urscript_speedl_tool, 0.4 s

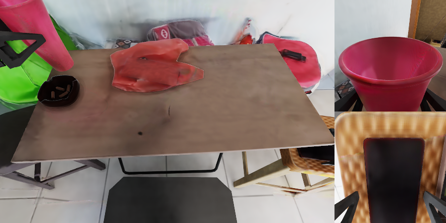R 630 600 159, -20 98 2, 14 0 99, 98. L -286 194 313, 84 8 54, 54 0 -84, 75. Base. Camera 361, 1 87 49, 100 -1 0

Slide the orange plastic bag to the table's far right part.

speedl(in_tool([0.036, 0.022, -0.176, 0.01, -0.04, 0.06]), a=5) # right
rq_move(4) # right
speedl(in_tool([0.000, 0.000, 0.000, 0.00, 0.00, 0.00]), a=5) # left
rq_move(81) # left
set_base([0.000, 0.000, 0.000])
